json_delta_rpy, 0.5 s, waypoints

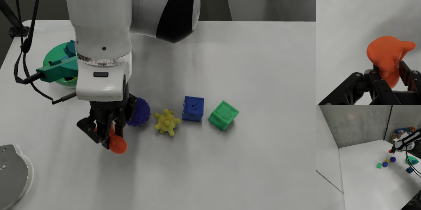R 769 -141 115, 41 -8 -91, -68 64 -37, 36. Camera 911 -43 556, -46 1 -89, 2 100 0

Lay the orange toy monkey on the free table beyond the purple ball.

{"arm": {"position": {"x": 62.3, "y": 31.4, "z": -49.1}, "rotation": {"roll": -4.9, "pitch": -9.7, "yaw": 4.5}, "grip": 0.00}}
